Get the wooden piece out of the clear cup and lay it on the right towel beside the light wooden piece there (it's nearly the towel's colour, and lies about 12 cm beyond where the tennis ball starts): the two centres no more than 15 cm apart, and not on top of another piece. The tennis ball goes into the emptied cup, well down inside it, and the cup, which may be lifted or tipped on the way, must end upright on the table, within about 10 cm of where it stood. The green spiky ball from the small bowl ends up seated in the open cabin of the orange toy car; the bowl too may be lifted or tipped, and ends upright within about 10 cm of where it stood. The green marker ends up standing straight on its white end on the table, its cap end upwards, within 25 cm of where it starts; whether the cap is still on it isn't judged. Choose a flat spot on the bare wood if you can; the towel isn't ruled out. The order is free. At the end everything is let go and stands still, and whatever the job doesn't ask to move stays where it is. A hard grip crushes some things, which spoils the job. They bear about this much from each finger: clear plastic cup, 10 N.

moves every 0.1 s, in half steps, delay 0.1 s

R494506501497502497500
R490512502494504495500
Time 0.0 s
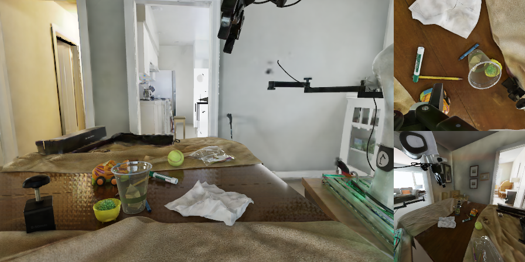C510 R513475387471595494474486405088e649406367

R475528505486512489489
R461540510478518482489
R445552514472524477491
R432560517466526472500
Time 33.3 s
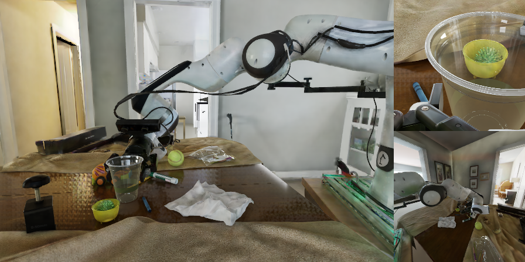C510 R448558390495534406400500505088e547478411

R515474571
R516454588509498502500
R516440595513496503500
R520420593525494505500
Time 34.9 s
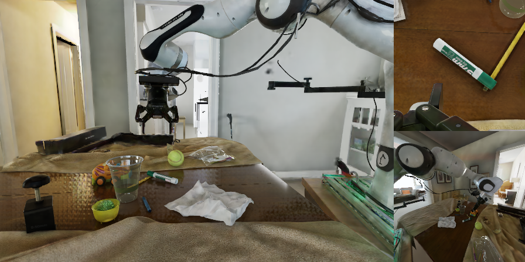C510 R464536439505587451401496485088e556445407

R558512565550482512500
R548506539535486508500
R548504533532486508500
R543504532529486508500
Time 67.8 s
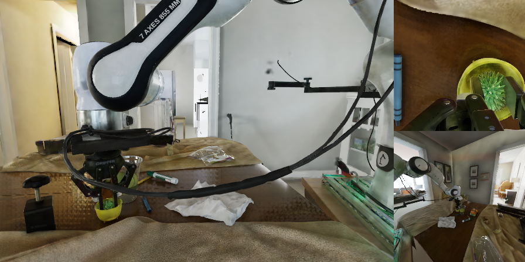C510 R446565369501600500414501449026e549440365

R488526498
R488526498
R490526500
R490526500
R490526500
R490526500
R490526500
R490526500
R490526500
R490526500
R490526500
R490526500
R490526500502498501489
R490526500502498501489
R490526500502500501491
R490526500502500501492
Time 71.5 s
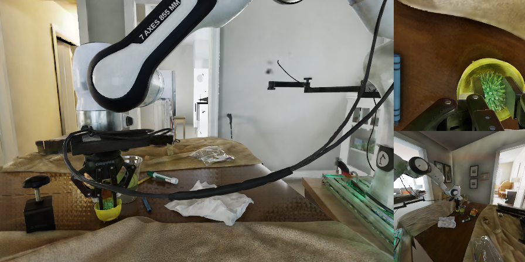C510 R446565369501600500414501449025e549440365

R492524501
R492524501
R490524500
R490524500
R490524500
R490524500
R490524500
R492524501
R492524501
R492524501
R492524501502500501491
R492524501502500501491
R490524500502500501491
R492524501
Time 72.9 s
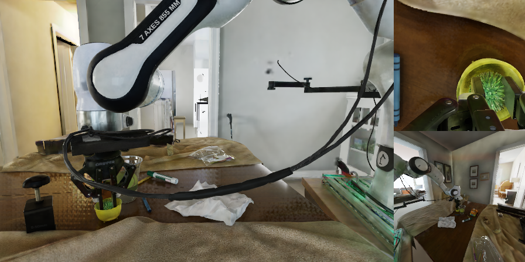C510 R446565369501600500414501449024e549440365

R492524501
R492524501
R492524501
R492524501
R492524501
R492524501
R492524501
R492524501
R492524501
R492524501
R492524501
R492524501
R492524501
R492514501
R492506501502498501490
R492478501502494501490
R492450501502490501490
R492416501503488503490
R494388501503486503490
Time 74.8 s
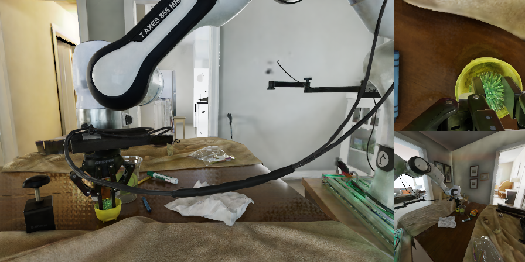C510 R445563369500600500416500447023e550439365

R500368503504484501490
R506360505506482499490
R508370522507478498490
R505386538508474499490
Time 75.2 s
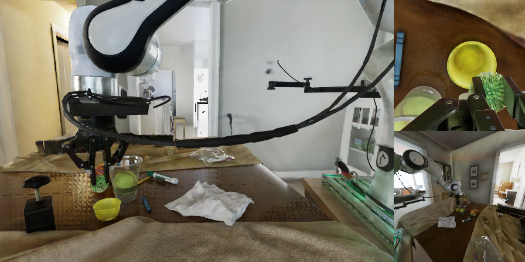C510 R443546369497600499420497440023e554433366

R497416564508470499490
R488442585510466500490
R486464584508470499490
R481476587507470501490
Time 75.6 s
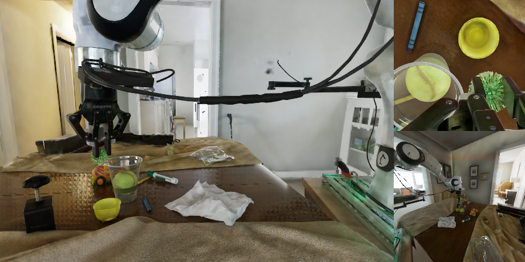C510 R442534376496600501430498429023e558428369

R475478588509468502490
R469480586509466502490
R464486589509464502490
R460494591509462502490
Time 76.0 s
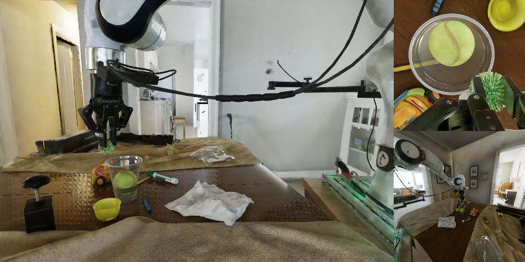C510 R441532389494600502442498419023e558428373

R459500585509466502490
R458510587507464503490
R457516588507462503490
R456518580509466505490
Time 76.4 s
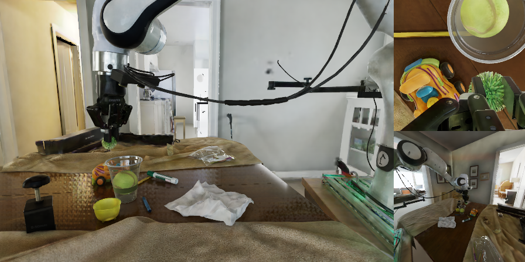C510 R438532402492600503457499410023e556431378

R452520585508464506490
R450522581508464506490
R451520576508466506490
R458514556508478506490
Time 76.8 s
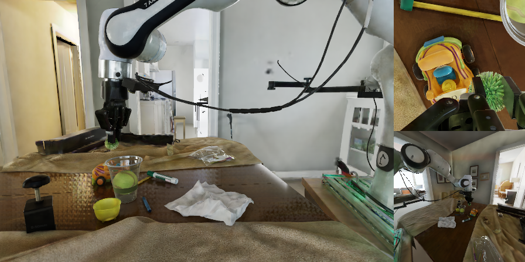C510 R436535413490599503474500403023e553435383

R458512548508482506490
R462508541508482506490
R463506539506482505490
R466506539506484505490
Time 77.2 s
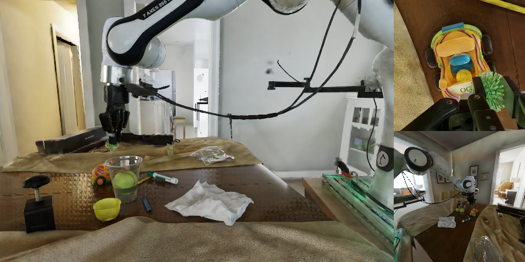C510 R434537419488599503482501402023e552438386

R467506538506488505490
R468504533506490505490
R469504529505490504490
R469504529505490504490
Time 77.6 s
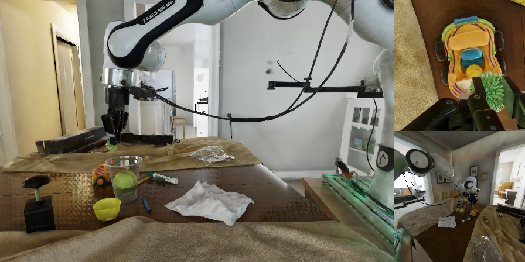C510 R432539423487599503489502401023e551440389

R470504530505490504490
R473502527505492504490
R478500521505496504490
R477498515505498504490
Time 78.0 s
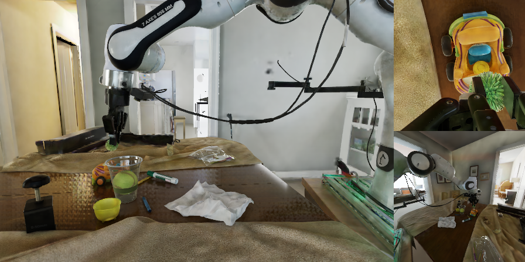C510 R431540426486599503493502400023e550442390

R478498511
R478498511
R480498512
R483498512
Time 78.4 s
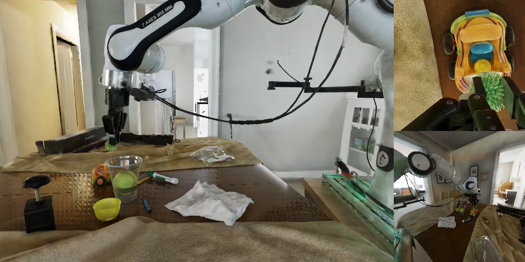C510 R430540426486599503494502400022e550442390

R488500508
R492502504
R496502502
hold
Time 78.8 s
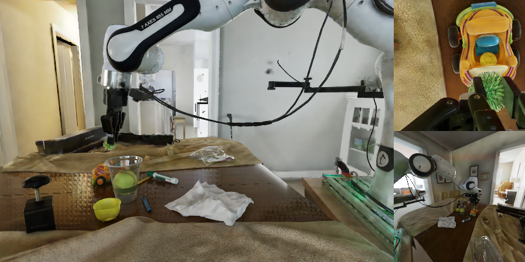C510 R428539428485599504495504400022e549444391

hold
hold
hold
hold
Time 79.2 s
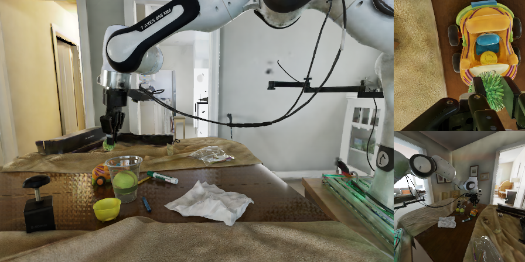C510 R428540428484599505494504400022e549445391

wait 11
R508506496
R513514493
R520528491
R523534488
R524534486
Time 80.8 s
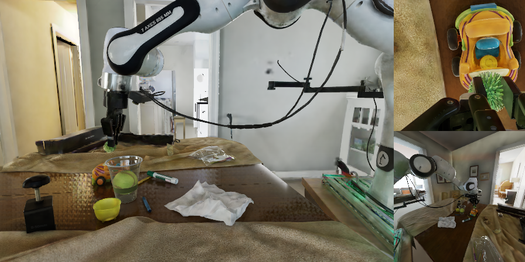C510 R429541427485599504494504400022e549445391

R522524489
R518518491
R513512493
R511512493
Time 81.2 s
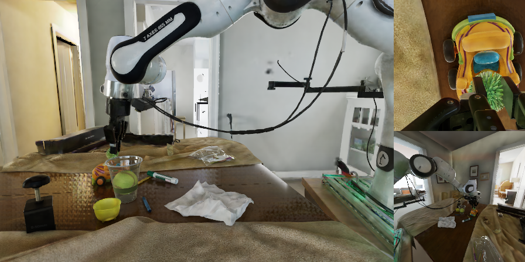C510 R431547426485599504494503400022e549445391

R509512495
R508508496
R507510495
R505512497
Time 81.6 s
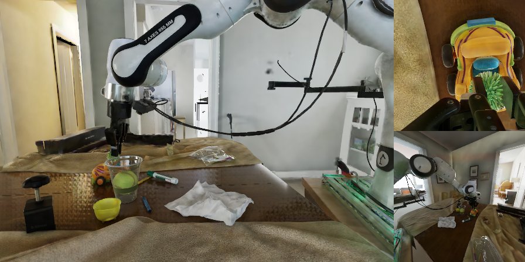C510 R431549426485599504494503400022e549445391

R505510497
R504508498
R503504497
hold
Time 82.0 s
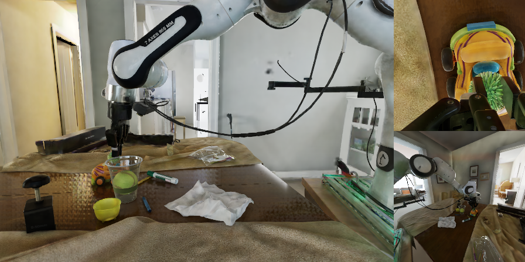C510 R432550426485599504494503400021e549445391

hold
hold
hold
hold
hold
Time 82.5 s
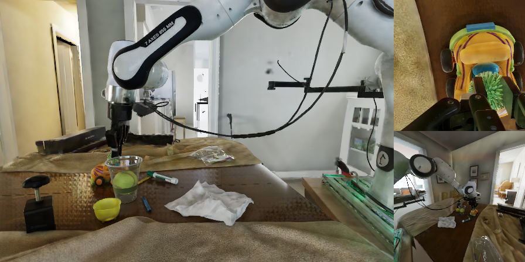C510 R432550426485599504494503400021e549445391

hold
R503496503
R503496503
R503496503
R503498503
hold
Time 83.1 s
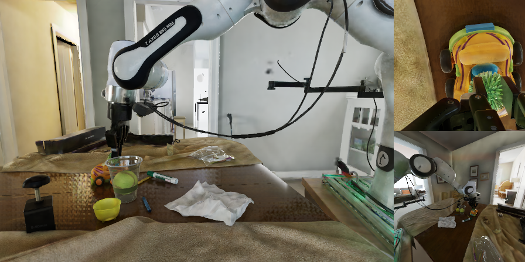C510 R432550425484599504494503400021e549444391

hold
hold
hold
hold
R498500499500500500529
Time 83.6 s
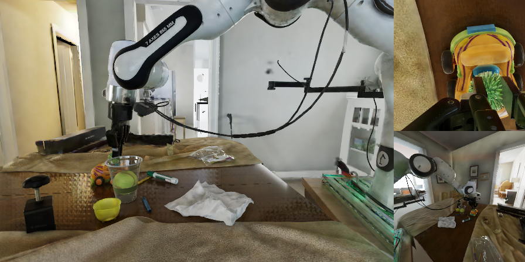C510 R432550426485599505494504400021e549444391

R498500499500500500529
R499500502500500500528
R499500502500500500519
R499500502500500500509
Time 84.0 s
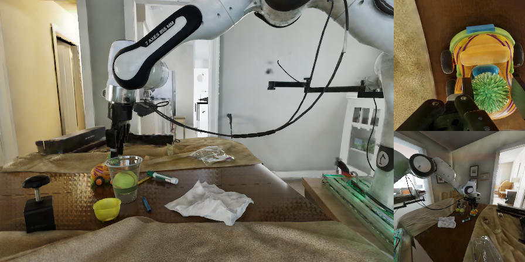C510 R432550425485599505494504400041e549444391

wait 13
R500492500
R501484498
R507466498
R513450497500502497500
